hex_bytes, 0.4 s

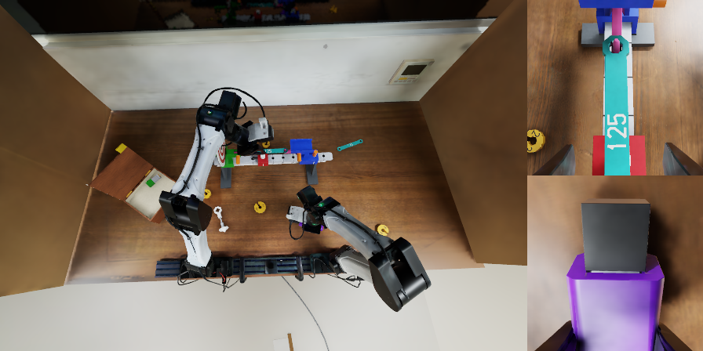R 179 882 120, 0 100 -1, 24 1 97, 38. L -11 658 352, 66 75 4, 6 0 -100, 45. Camera 909, -1 94 35, 100 1 0

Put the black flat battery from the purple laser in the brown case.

85381669F7BB89B7C9B948C58496888639465DE804
